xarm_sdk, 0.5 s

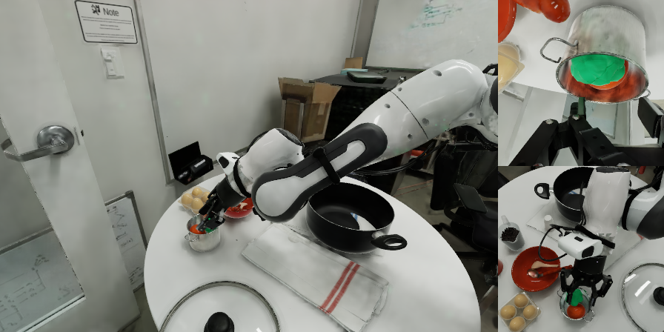R 866 155 93, 56 31 -77, -62 77 -14, 52. Camera 454 509 533, 51 -73 -46, -81 -58 1
arm.set_servo_cartesian([866.4, 154.5, 93.2, -169.3, 38.9, -134.5])
arm.set_gripper_position(528)

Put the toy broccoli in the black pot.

arm.set_servo_cartesian([877.6, 142.1, 94.8, -167.5, 40.1, -134.0])
arm.set_gripper_position(530)
